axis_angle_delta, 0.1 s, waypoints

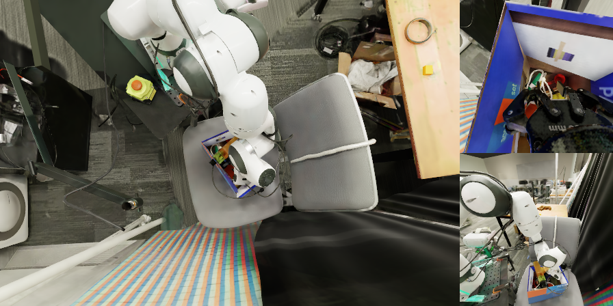R 402 -86 -255, -53 -9 -84, -3 100 -8, 48. Camera 508 -150 942, -7 6 -100, 65 76 0

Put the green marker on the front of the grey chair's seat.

position: -2.5 -0.5 -1.2; rotation: -0.96 0.20 0.18 4.7; gripper: 4.7
